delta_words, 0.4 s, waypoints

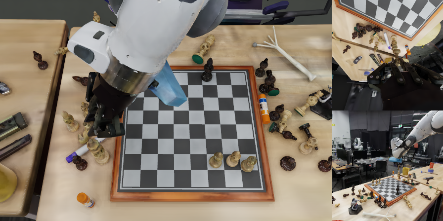R -144 511 226, -47 87 -16, 37 3 -93, 21. Camera 693, -1 89 45, 100 1 0

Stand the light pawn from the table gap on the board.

R right 52 down 64 near 20 tipnear 2 ccw 3 tipleft 7 close 21
